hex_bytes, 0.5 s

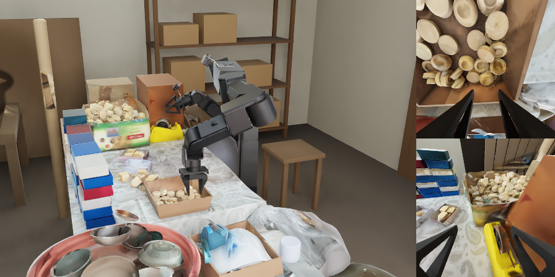R -217 620 2172, -93 37 -8, -10 -3 99, 99. L -52 742 1439, 3 99 -10, 96 0 28, 43. Base. Camera 816, 0 34 94, 100 0 0

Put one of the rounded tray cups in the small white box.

80080080080080080001D8187F39088097F380D929800800800
